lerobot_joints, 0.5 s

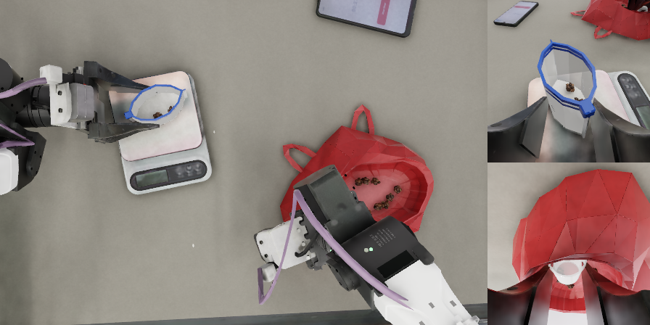R joints 31 91 50 -48 4 -80, 235 -218 30, 3 -5 -100, 94 35 1, 34. L joints -7 128 57 60 79 12, 397 86 57, 6 -100 -3, -100 -6 0, 49. Camera 302 0 706, 2 -9 -100, 2 -100 9
{"right_j1.pos": 30.7, "right_j2.pos": 90.9, "right_j3.pos": 50.3, "right_j4.pos": -48.5, "right_j5.pos": 4.2, "right_j6.pos": -79.6, "right_grip.pos": 38, "left_j1.pos": -7.5, "left_j2.pos": 128.5, "left_j3.pos": 56.6, "left_j4.pos": 60.4, "left_j5.pos": 79.0, "left_j6.pos": 12.0, "left_grip.pos": 54}

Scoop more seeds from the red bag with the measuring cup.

{"right_j1.pos": 30.4, "right_j2.pos": 90.2, "right_j3.pos": 52.8, "right_j4.pos": -50.8, "right_j5.pos": -3.2, "right_j6.pos": -79.8, "right_grip.pos": 27, "left_j1.pos": -7.5, "left_j2.pos": 128.5, "left_j3.pos": 56.6, "left_j4.pos": 60.4, "left_j5.pos": 79.0, "left_j6.pos": 12.0, "left_grip.pos": 49}
